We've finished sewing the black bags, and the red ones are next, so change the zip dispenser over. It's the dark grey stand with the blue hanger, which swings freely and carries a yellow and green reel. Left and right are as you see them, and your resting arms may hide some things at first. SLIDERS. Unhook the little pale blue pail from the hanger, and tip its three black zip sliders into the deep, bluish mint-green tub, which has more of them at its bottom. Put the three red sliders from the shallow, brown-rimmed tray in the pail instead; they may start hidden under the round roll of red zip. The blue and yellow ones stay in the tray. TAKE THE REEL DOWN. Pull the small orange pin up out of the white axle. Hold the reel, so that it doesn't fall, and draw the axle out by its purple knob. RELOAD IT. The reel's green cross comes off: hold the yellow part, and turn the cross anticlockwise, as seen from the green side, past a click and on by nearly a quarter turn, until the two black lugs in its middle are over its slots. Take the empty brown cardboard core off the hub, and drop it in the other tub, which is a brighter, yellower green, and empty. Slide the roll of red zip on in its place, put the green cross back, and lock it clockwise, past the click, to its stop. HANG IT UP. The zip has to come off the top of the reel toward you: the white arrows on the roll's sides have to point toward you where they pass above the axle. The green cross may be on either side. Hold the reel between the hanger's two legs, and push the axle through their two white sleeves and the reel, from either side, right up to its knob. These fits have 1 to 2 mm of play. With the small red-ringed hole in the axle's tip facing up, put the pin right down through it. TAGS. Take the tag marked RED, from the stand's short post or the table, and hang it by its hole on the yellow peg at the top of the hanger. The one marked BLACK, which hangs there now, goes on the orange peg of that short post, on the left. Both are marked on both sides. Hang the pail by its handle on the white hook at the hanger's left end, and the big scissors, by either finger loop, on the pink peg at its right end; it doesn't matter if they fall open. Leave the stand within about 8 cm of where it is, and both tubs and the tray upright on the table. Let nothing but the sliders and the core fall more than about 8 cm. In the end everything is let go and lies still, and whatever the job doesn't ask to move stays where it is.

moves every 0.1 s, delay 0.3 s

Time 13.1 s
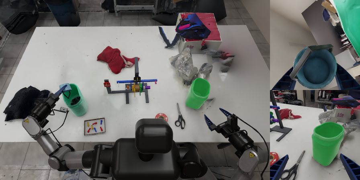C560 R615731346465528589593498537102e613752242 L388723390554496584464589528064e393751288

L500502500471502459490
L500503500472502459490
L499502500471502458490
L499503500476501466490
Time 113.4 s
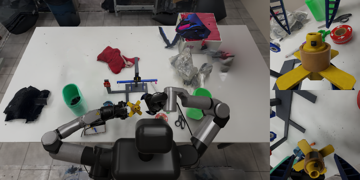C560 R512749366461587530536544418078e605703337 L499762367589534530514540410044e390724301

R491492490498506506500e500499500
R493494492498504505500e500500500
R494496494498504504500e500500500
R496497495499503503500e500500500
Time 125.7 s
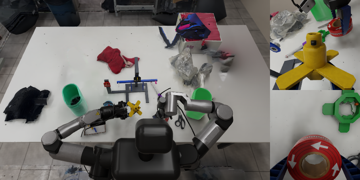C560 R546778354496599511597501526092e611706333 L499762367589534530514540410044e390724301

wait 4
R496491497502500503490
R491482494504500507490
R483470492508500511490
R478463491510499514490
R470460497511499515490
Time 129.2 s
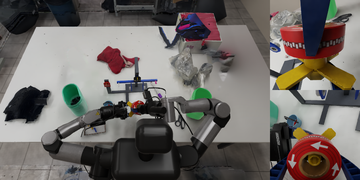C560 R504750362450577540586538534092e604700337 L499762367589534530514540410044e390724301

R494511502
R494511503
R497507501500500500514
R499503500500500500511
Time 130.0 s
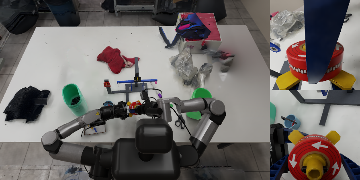C560 R500756364450577540586538534101e601703340 L499762367589534530514540410044e390724301

hold
R504495498
R507489495
R511478493
R514472491
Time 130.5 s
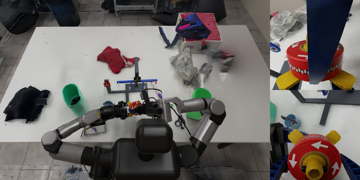C560 R500756364450577539586538534102e602703340 L499762367589534530514540410044e390724301

R513474494
R510480496
R505489498
R501495500
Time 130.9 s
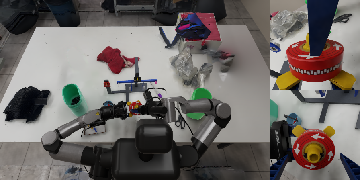C560 R505748360450578538586538534102e605699336 L499762367589534530514540410044e390724301

hold
hold
R500499500500501500500e499499500
R501500502498503500500e499499501
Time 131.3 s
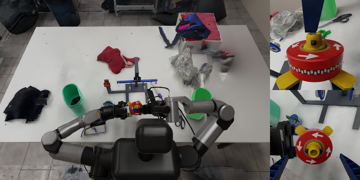C560 R507745360450577539586538534102e607698334 L499762367589534530514540410044e390724301

R502502503496505501500e499500501
R504504505494509502500e500501501
R506506507493512503500e500501500
R508508508491514503500e500502501
R509509510489517503500e500502501
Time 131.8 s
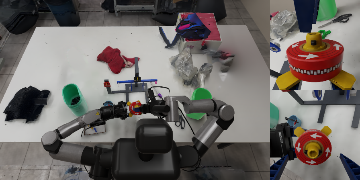C560 R508745360451578539587541528102e607697334 L499762367589534530514540410044e390724301

R510509511488519504500e500502501
R511510511488521504500e500502501
R513512512487523505500e500503501
R514513512486525505500e500503501
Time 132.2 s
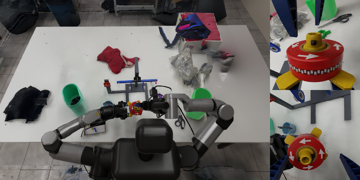C560 R511747364456581538588547502102e607698334 L499762367589534530514540410044e390724301

R516514512485527505500e500503501
R517515513485528504500e499503501
R518516512485529504500e499503502
R519516512485531505500e500503501
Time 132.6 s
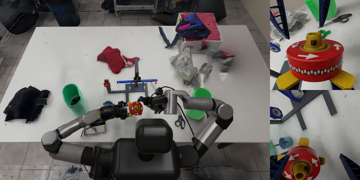C560 R515751369463585537579550463102e607699334 L499762367589534530514540410044e390724301

R520517511485532505500e500503501
R522518511485533504500e500503501
R522517510486533503500e499503502
R523517509487533503500e499503502
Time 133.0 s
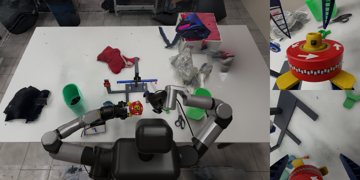C560 R522757374472591532550542425102e607700335 L499762367589534530514540410044e390724301

R522518508487533503500e500504502
R524518507487534502500e499503502
R523517507488534501500e499503502
R523516506489533501500e499503502
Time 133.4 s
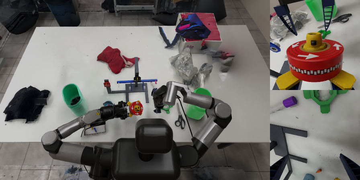C560 R531763378481595525506526404102e607701335 L499762367589534530514540410044e390724301

R522515504490532501500e500503501
R523516503491531500500e500503501
R522515503492530499500e500503501
R521514502492528499500e500503501
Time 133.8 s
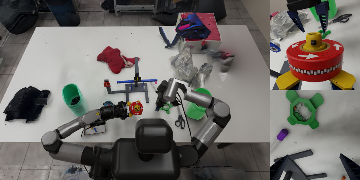C560 R540770381488598516458510410102e607702336 L499762367589534530514540410044e390724301

R519513501493526499500e500503501
R519512500494525499500e501503500
R517511499495523499500e501503500
R516509499495520499500e500502501
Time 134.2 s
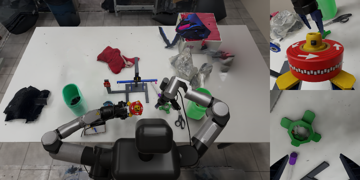C560 R548775382494599509425502434102e607703336 L499762367589534530514540410044e390724301

R514508500496518498500e500502501
R513507500497515498500e499502501
R509506499497511499500e500501501
R507505499498509499500e500501500
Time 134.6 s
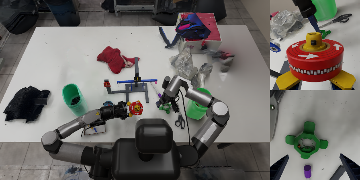C560 R554778382498600504408499461102e607704336 L499762367589534530514540410044e390724301

R505503500499506499500e500501500
R503502500e500500500
R502502500
hold
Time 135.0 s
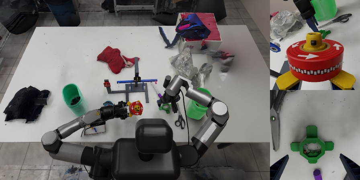C560 R558780382499600501403500475102e607704336 L499762367589534530514540410044e390724301

hold
hold
R501505501499499500479
R501509503499498500479
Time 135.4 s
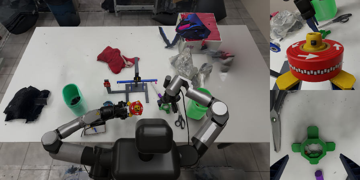C560 R558780382500600501403500476102e607704337 L499762367589534530514540410044e390724301

R501514502499499500487
R501516501
R501517499
R501512499
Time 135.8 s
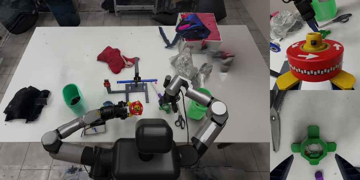C560 R558782383500600500403500475082e606705337 L499762367589534530514540410044e390724301

R500511498
R500512499
R500509498499499500464
R501504498499500500464
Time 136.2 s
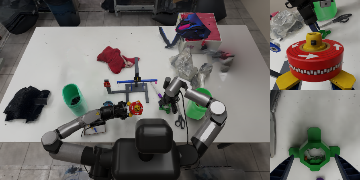C560 R558787383500600500403500475081e606707338 L499762367589534530514540410044e390724301

R500502499500500500477
R500501499500500500485
R500501499500500500485
R500501499500500500485
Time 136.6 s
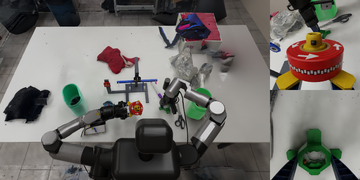C560 R558790383500600500403500475061e606708338 L499762367589534530514540410044e390724301

R500494499
R500487499
R500472501
R499462503
R499466504
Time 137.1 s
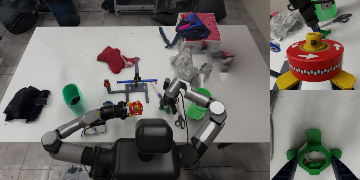C560 R559789383500600499403500475061e607707338 L499762367589534530514540410044e390724301

R499475503
R500487502
R499493503
R500497501
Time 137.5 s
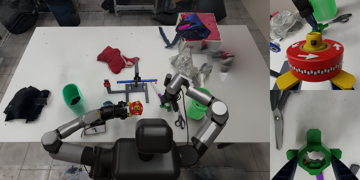C560 R559777383500600499403500475061e606703337 L499762367589534530514540410044e390724301

R499497501
R499498501
R499498501
hold
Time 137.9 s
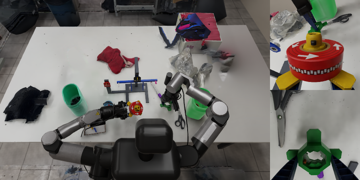C560 R559775383500600499403500475061e606702337 L499762367589534530514540410044e390724301

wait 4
R499499499500498500490e500500500
R495496497500494501490e500500500
R490493495500489502490e500500500
R486490493501484503490e501500499
R483488490502479503490e502500498
R481484487503474503490e503500498
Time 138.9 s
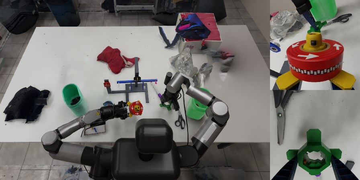C560 R557774383499600500405499469061e606702336 L499762367589534530514540410044e390724301

R479482486504471504490e503500497
R479480485505469504490e504500497
R480478483506467503490e504499497
R481477481507465503490e504499497
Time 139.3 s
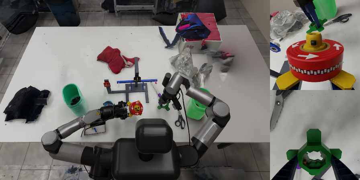C560 R550768378494600502421496439061e606702336 L499762367589534530514540410044e390724301

R483477481508465502490e504500496
R485478481509465502490e505500496
R486479480510465501490e505500496
R490481481511467500490e505500496
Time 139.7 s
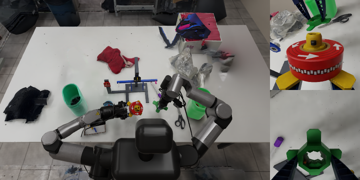C560 R542758371487599506460501408061e608701335 L499762367589534530514540410044e390724301

R492482482511469499490e504500496
R495484484510472499490e504500496
R496486486509475499490e504500497
R497489488508479498490e503500497
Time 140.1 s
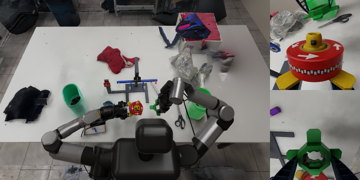C560 R536750363482597513509515402061e609701334 L499762367589534530514540410044e390724301

R498492490507483498490e502500498
R499494493506487499490e503500498
R500497496503493499490e502501498
R501500498e501500499
